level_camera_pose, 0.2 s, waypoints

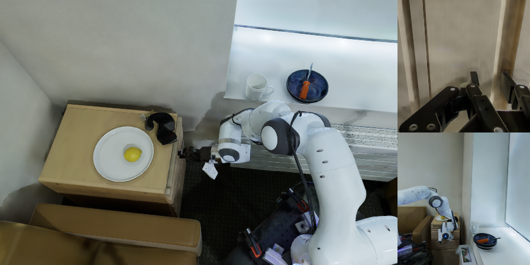R -101 1231 502, -93 34 12, -34 -94 4, 30. Camera 1321, -1 89 45, 100 1 0
R475808375407534512466406504030

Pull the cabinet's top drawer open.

R474809375406534510466406504030
